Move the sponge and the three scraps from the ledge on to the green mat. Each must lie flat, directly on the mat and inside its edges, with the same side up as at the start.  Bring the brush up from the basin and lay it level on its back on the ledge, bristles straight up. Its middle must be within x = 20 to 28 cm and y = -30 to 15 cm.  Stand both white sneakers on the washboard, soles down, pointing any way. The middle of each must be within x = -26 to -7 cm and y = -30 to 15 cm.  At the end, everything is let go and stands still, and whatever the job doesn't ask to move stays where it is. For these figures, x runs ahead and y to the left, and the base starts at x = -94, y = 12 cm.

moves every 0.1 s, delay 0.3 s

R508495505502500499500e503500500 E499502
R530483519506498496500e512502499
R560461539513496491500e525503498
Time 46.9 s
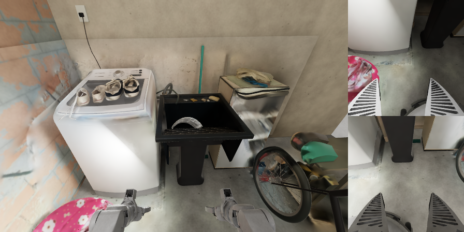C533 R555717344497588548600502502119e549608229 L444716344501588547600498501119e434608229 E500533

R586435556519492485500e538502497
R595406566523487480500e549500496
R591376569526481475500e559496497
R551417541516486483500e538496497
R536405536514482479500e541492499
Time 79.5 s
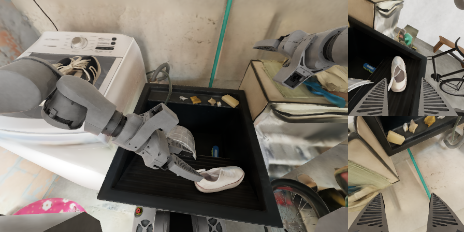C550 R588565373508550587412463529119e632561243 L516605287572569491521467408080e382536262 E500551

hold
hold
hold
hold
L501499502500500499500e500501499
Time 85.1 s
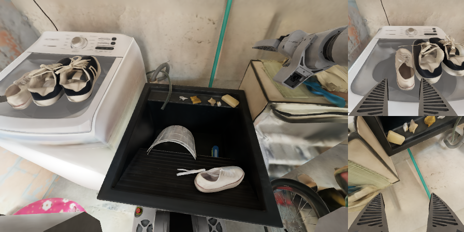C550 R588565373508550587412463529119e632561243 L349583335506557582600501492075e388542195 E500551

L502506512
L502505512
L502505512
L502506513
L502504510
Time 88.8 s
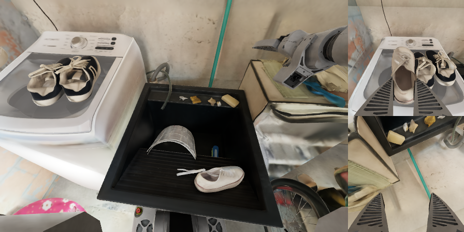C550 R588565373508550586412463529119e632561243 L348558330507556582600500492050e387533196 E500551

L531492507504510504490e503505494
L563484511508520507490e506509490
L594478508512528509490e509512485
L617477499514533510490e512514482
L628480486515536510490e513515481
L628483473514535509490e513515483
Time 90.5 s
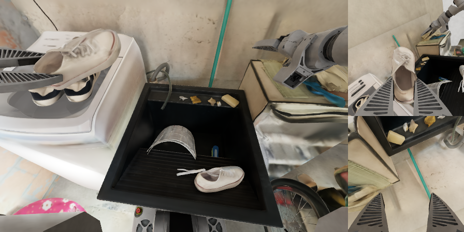C550 R588565373508550586412463529119e632561243 L433546320563539567556537426050e395543185 E500551

L504502502e499501501
L513512506497502498490e495500507
L526525511492504495490e488498516
L538538513488505495490e483496525
L549550511485506495490e481495532
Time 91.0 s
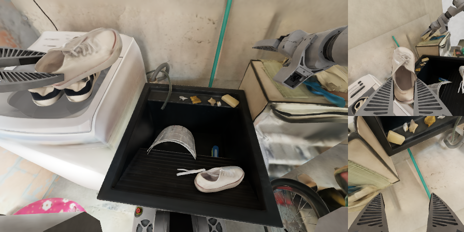C550 R588565373508550586412463529119e632561243 L435547321564539566556536425050e394543186 E500551

L557562504482507496490e480494537
L561573494479508498490e481493542
L560581481477508501490e483492545
L555585468477508504490e486492545
L546585456477508507490e490492544
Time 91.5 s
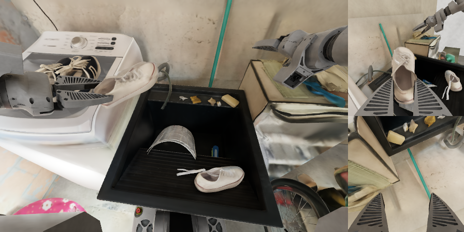C550 R588565373508550587412463529119e632561243 L457573325574547549551509414050e386541200 E500551

L535580447478508509490e493492541
L523571445481508510490e495493536
L513558448485507509490e498494529
L506543459489505508490e499495521
L502526473493503505490e500497513
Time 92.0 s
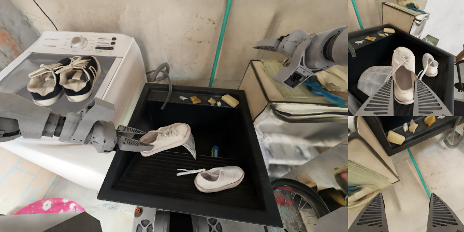C550 R588565373508550587412463529119e632561243 L482618303572568512540474412049e380538221 E500551

L500509489498502502490e500499505
L500502497
hold
hold
hold
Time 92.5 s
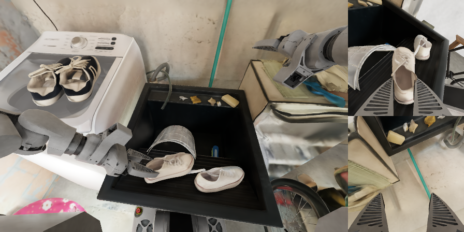C550 R588565373508550587412463529119e632561243 L483630292568574501538467413049e379536228 E500551

hold
hold
hold
L499504498497499501490
L498508495495498501490
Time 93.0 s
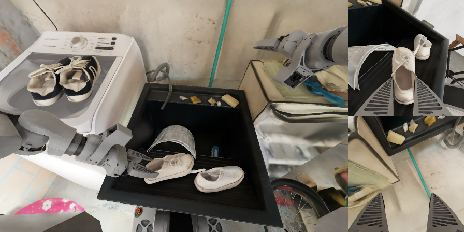C550 R588565373508550587412463529119e632561243 L483630291567574501537467413049e379536228 E500551

L497507497496498501490
L499504499
L499503499e501512496
L499503499e501514493
L499500503
L499501502
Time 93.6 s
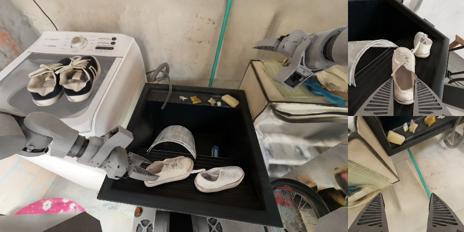C550 R588565373508550587412463529119e632561243 L483633289567574498539463416049e379537230 E500551

L499502500500500500533
L500501500500500500533
L500500500500500500530
L499501501500500500507
hold
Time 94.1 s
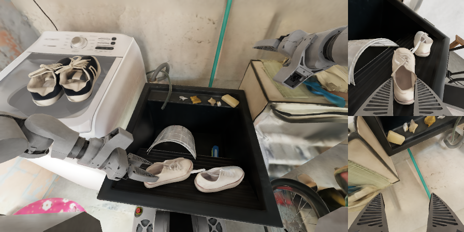C550 R588565373508550587412463529119e632561243 L483634289567574499539463415074e380540228 E500551

hold
hold
L495494500
L491487500
L485476499e501503481
L480467498e501500478
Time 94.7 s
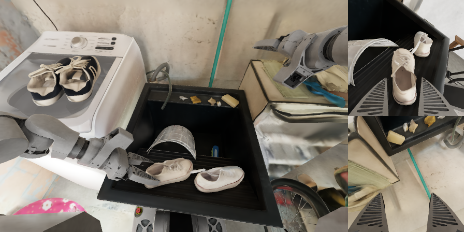C550 R588565373508550587412463529119e632561243 L482633290567574499539464415080e380540227 E500551

L479455499
L481450497
L487446496
L490444496
L495467498e499485498
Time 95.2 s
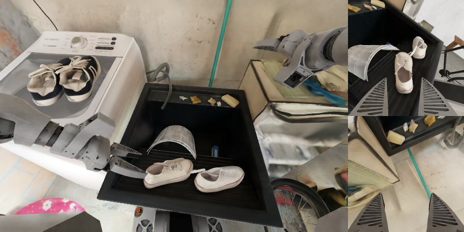C550 R588565373508550587412463529119e632561243 L473616291567575500539465415080e380538220 E500551

L500490498e499488499
L501501496
L501500498
hold
hold
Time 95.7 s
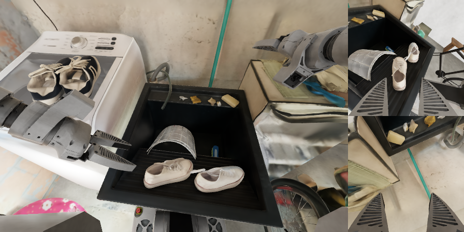C550 R588565373508550587412463529119e632561243 L470600290567574499539464415080e380533218 E500551

hold
L502498501e500501501
L504495506500500498500e500503504
L506492513500499495500e499506507
L509487520501498492500e499509510
L511482526501498490500e499512515
L512478532501498489500e499513521
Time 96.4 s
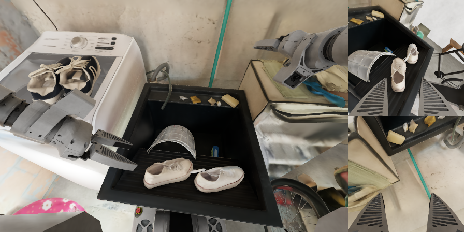C550 R588565373508550587412463529119e632561243 L471598291569572499538461416080e380534220 E500551

L511472538501498488500e499511525
L510468542502498487500e500510527
L508466546502498486500e500508529
L506463549502497487500e501505531
L502461552503496488500e501501531
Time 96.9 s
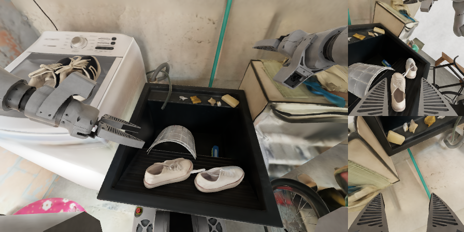C550 R588565373508550587412463529119e632561243 L477589306583556500532453418080e379539230 E500551

L498460554503496488500e502498531
L494460554503496489500e502494531
L491457554504495490500e502491528
L488457552504494491500e502489525
L485460549504494492500e502488522
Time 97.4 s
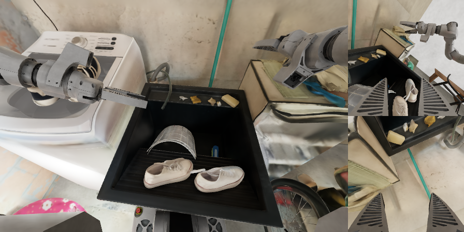C550 R588565373508550587412463529119e632561243 L478574329593536505525446420080e380540244 E500551

L483462546504494493500e502487519
L482464541504494494500e502487516
L482467535503494495500e501487512
L484472528503495496500e501489509
L488478521503496498500e501492506
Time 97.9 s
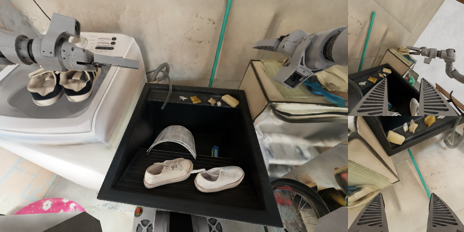C550 R588565373508550587412463529119e632561243 L471558351596523516526446420080e381536255 E500551

L493485512502498499500e500495503
L497493504e500498501
L499497501
hold
hold
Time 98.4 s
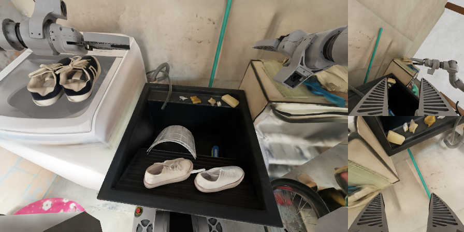C550 R588565373508550587412463529119e632561243 L466550360596519522529447420080e381532259 E500551

hold
L499500501499499499500e500501501
L497498507496498496500e501503505
L495497515492498491500e503504513
L494493523490497488500e505505520
L493486530489496486500e507505524
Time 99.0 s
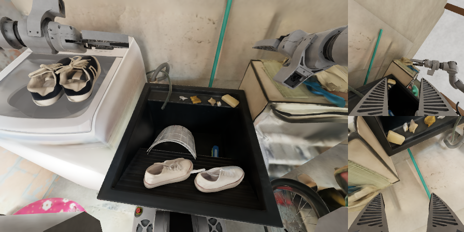C550 R588565373508550587412463529119e632561243 L465549361596517522528445422080e381533261 E500551

L494486534487496484500e509503529
L495485537486496484500e512500533
L496483538486497485500e514495535
L499482538487497487500e517490537
L500479538488497489500e519485536
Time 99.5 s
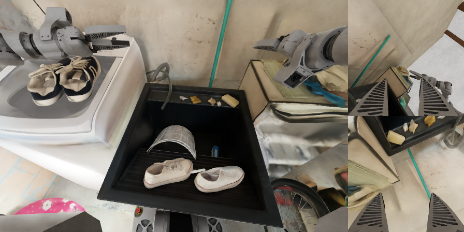C550 R588565373508550587412463529119e632561243 L462549375596499527516422439080e385534273 E500551

L499478536489497491500e520482533
L498477532491497493500e520479530
L498476528494497496500e518478524
L497476523496497498500e516480519
L498479517497498498500e512484514
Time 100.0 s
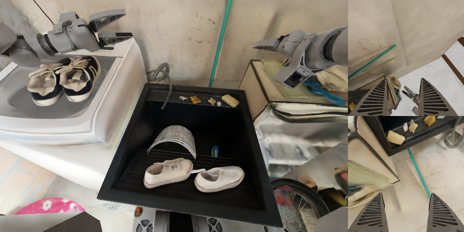C550 R588565373508550587412463529119e632561243 L460545392593489534503408461080e393529289 E500551

L498486510e508489508
L500493504e503495503
hold
hold
L501502499
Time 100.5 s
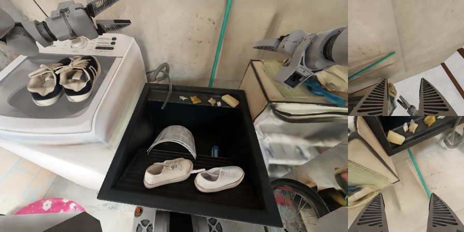C550 R588565373508550587412463529119e632561243 L459538400592488537502406465080e399523296 E500551

L501502499
hold
hold
hold
R499501500e500500501
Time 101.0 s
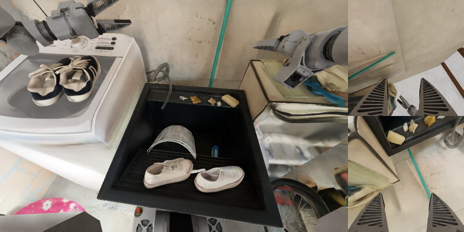C550 R588565373508550587412463529119e631561243 L459538400592488537502406465080e399523296 E500551

R496501501e500500503
R493502504499498500500e499501507
R489501506500497499500e499502510
R485502508500496499500e498503513
R482501510499495499500e498502516
R481499512500494499500e498501520
R478499512500493498500e498500521
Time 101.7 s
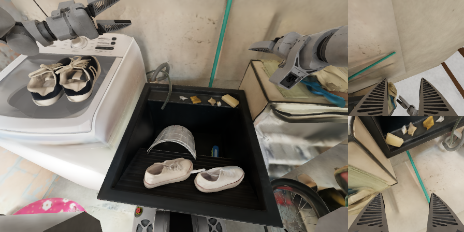C550 R584568374505551586411464527119e631562246 L459538400592488537502406465080e399523296 E500551

R476500513499493497500e498498524
R476497514499493497500e498495527
R477495514499492496500e498494527
R478495514499492495500e498492527
R479494514500492495500e498489527
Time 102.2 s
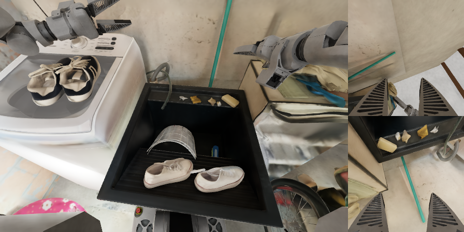C550 R571572379497554584407468517119e629562256 L459538400592488537502406465080e399523296 E500551

R482493514500493494500e499486526
R485495513499493493500e499484526
R489490513499493492500e499481525
R494490512499494492500e500479522
R498489512500495491500e501477519
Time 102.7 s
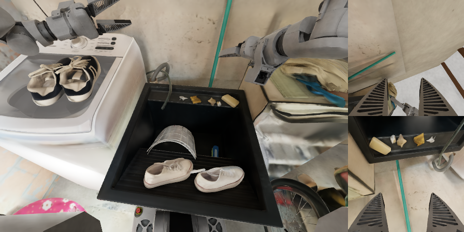C550 R560576384491559580403478505119e628557268 L459538400592488537502406465080e399523296 E500551

R502490511499496491500e501476517
R506487510499496492500e501475514
R510485510500497492500e502475511
R513488508499498492500e502476508
R515487507499498492500e502476507
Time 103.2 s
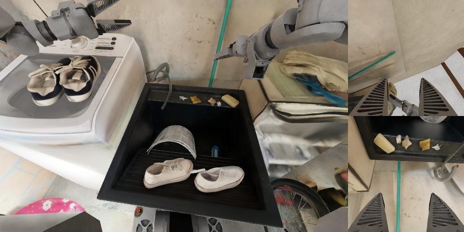C550 R559577387493565576400493497119e628548277 L459538400592488537502406465080e399523296 E500551

R518485506499499493500e502477504
R519486504499500493500e502479502
R519487503499500494500e502480500
R518487502500500495500e503482498
R517488501500501496500e503484497
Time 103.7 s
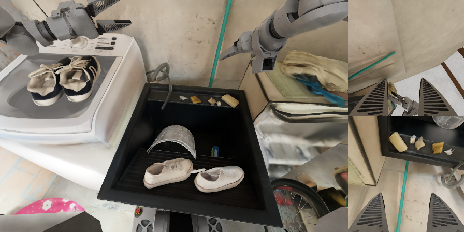C550 R566576389500569573400506494119e629538280 L459538400592488537502406465080e399523296 E500551

R516490500499501496500e502486498
R514490501499501497500e501488498
R512491500e501491498
R509493500500500498500e501494497
R505498499e500496499
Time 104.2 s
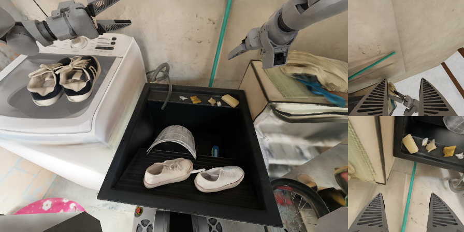C550 R575574389507571571401515495119e630531279 L459538400592488537502406465080e399523296 E500551

R501498500e500498500
hold
hold
hold
hold
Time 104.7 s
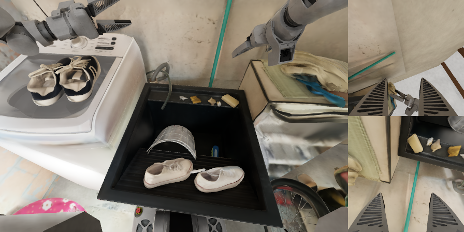C550 R578572389508570571401517495119e630529280 L459538400592488537502406465080e399523296 E500551

R499503500e499500502
R495508503497499501500e496500508
R490516508494499501500e492501517
R483526512491498502500e487502526
R477535513489497502500e482503531
R472541512488496502500e478505534
R466545511486495502500e472506537
R461549508485495502500e467508539
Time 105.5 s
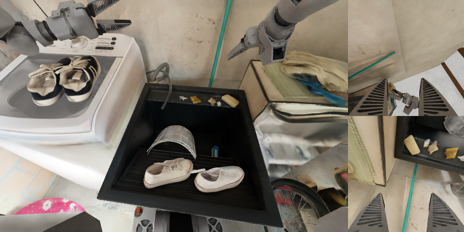C550 R573580394506577563401514492119e624529288 L459538400592488537502406465080e399523296 E500551

R458550504485496502500e462509538
R455551499485496502500e459511536
R454549495485495502500e456512533
R454547491485495501500e454512529
R456543488486496501500e454512524
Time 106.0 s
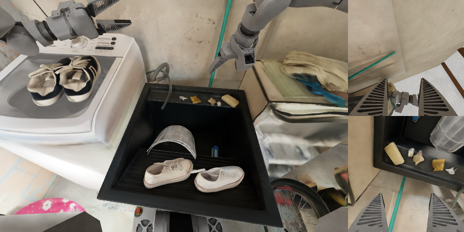C550 R557600398500589545402508484119e611532303 L459538400592488537502406465080e399523296 E500551

R458537486488497501500e458512519
R463532485490497501500e463511513
R469526486492497501500e469510509
R476519488494498501500e477508506
R485513491496499500500e486505503
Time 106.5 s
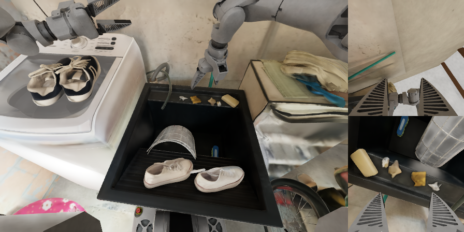C550 R536621393496597523403502476119e589537315 L459538400592488537502406465080e399523296 E500551

R493507494e494503501
R497503497
R498503498
R499502498
R499502498
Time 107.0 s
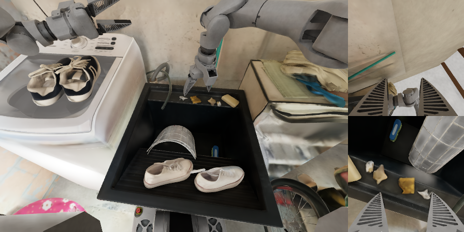C550 R530626390496598517403500475119e581539317 L459538400592488537502406465080e399523296 E500551

R499502498
R499501498
hold
hold
hold
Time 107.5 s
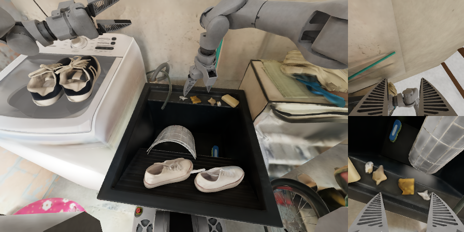C550 R530627389496599517403500475119e581539317 L459538400592488537502406465080e399523296 E500551

hold
R500501500500500500482
R500502500500500500482
R500503500500500500492
R501502501
R501502501501500500483e505493500
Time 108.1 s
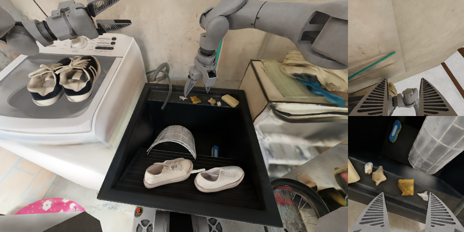C550 R530627389496599516403500474104e581539317 L459538400592488537502406465080e399523296 E500551

R501502501501500500483e505492500
R502498504501500500492
R501498504
R503501502501500499482
R503502501501500499482
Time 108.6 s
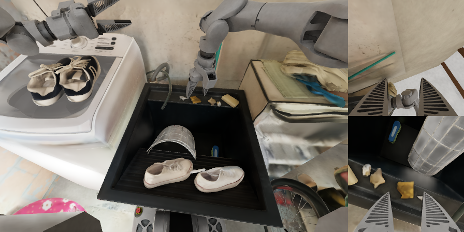C550 R529629388495599516403499474081e582539317 L459538400592488537502406465080e399523296 E500551

R504502502501500499492
R505502503
R503503502
R503504501
R503504501e501495500
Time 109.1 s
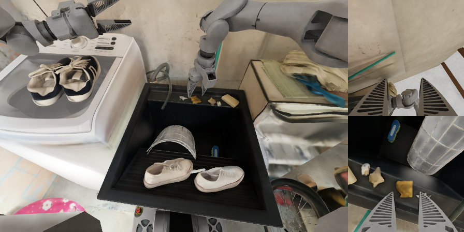C550 R529629388495598517403499474062e583538317 L459538400592488537502406465080e399523296 E500551

R503504502e500495501
R501499505
R500500504
R502501504
R502502503
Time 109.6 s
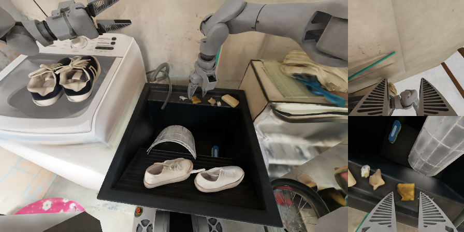C550 R530631388495599516403499474062e583538317 L459538400592488537502406465080e399523296 E500551

R502503503
R502503503
R502504502
R503503502
R503504502
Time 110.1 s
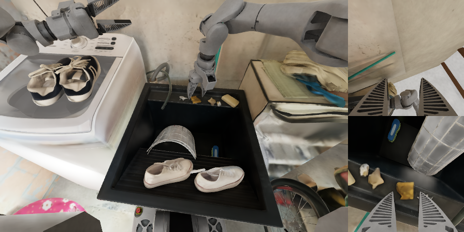C550 R529631388495598517403499474062e583538317 L459538400592488537502406465080e399523296 E500551

R503504502
R503504502
R503504502
R503505502
R503505502
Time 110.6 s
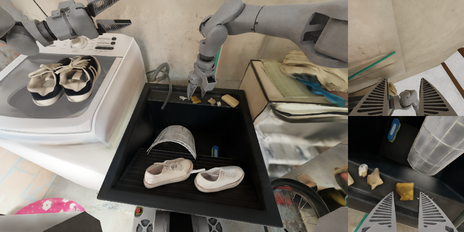C550 R529632388495598517403499474062e583539317 L459538400592488537502406465080e399523296 E500551

R503504502e500496501
R503504502e500495501
R501499505
R500499504
R501501503
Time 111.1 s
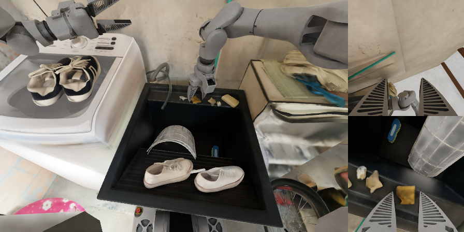C550 R530635388496599516403500474062e583539317 L459538400592488537502406465080e399523296 E500551

R502502503
R503502503
R503502503
R503503502
R503503502
